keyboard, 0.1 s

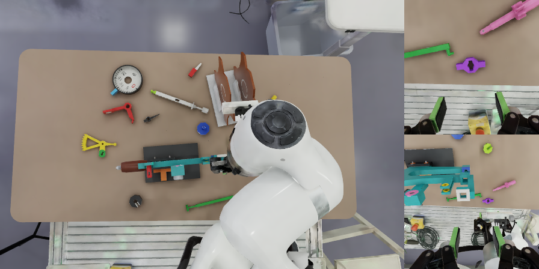R 126 689 -24, 2 98 -20, 100 0 9, 48. L 210 949 -199, 1 100 0, 99 -1 13, 69. Camera 1020, 6 99 8, 100 -6 0

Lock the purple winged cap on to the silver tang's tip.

L> a1 f2 w5
